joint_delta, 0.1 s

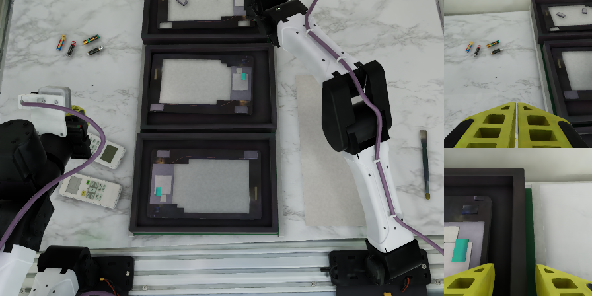R joints 24 147 125 -21 18 15, 633 -97 57, 76 -2 -65, -2 -100 1, 31. L joints -3 42 34 -21 0 1, 285 278 204, 87 -8 -48, -10 -100 -1, 0. Camera -1 -2 856, 30 2 -95, -2 -100 -3

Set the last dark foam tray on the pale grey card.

R498494478512496499486
